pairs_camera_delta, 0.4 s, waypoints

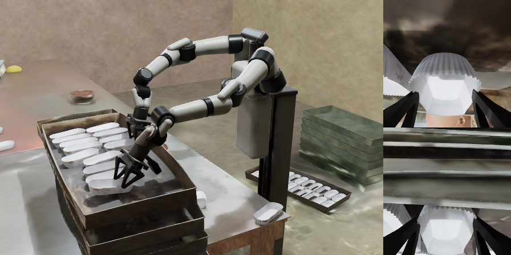R -230 47 1760, -24 95 22, 47 31 -83, 59. L -230 173 1415, -53 85 1, 54 35 -77, 58. Camera 914, 0 -94 -34

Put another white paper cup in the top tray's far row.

R: grip=+15 | L: position x=+0 y=+0 z=+1 rotation rx=+0.1 ry=-0.3 rz=-0.2 grip=+10
